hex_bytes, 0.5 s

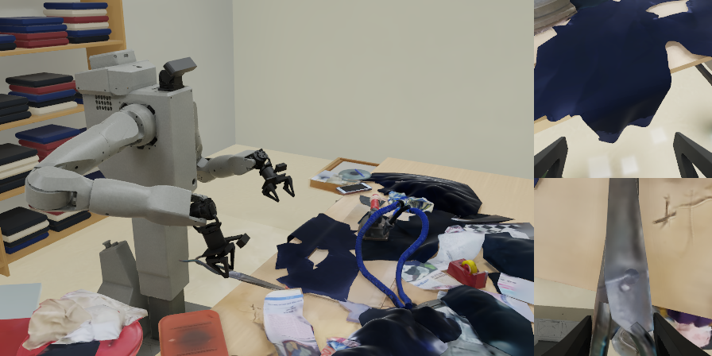R -121 799 1352, 35 94 -7, -29 3 -96, 47. L 74 775 1897, 52 56 -64, -79 3 -61, 82. Base. Camera 881, 0 34 94, 100 0 0

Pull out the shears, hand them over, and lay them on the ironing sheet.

90F4F88549F68963F3C609BE9809B1552776A4A2E0800800800
